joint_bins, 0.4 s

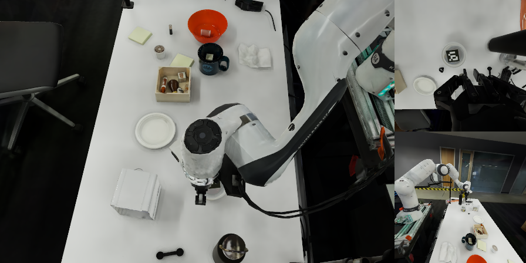R joints 28 50 1 -81 -1 131 37, 632 353 182, 0 0 -100, 12 99 0, 27. Camera 659 591 1012, -3 -45 -89, -100 6 0

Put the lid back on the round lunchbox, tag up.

128 128 128 128 128 128 128 77
